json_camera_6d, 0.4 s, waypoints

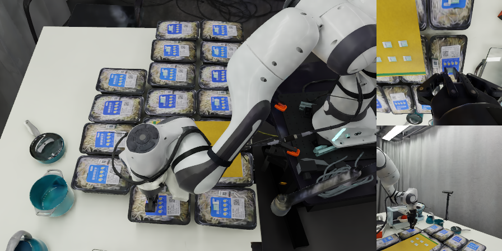R -98 214 969, -1 55 83, -4 83 -55, 24. Camera 1036, 0 -55 -84
{"arm": {"position": [-0.098, 0.214, 0.969], "rotation": [0.999, 0.041, -0.014, -0.042, 0.834, -0.551], "gripper": 0.024}}

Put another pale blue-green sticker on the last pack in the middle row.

{"arm": {"position": [-0.111, 0.229, 0.975], "rotation": [0.999, 0.038, -0.022, -0.044, 0.841, -0.539], "gripper": 0.000}}
